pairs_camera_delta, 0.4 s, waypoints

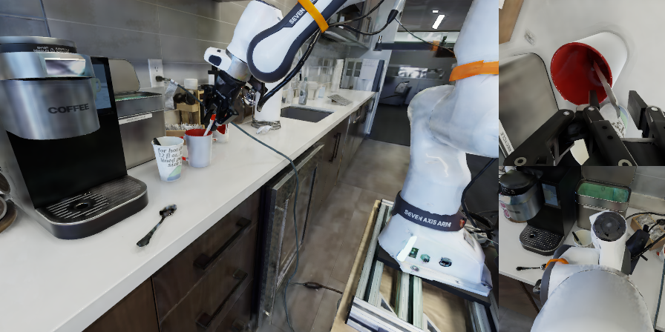R -120 -132 739, -47 70 54, 63 69 -35, 35. Camera 342, 6 -91 -41

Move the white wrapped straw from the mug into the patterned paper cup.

position x=+2 y=-1 z=-1 rotation rx=+0.1 ry=-0.2 rz=-0.1 grip=-1
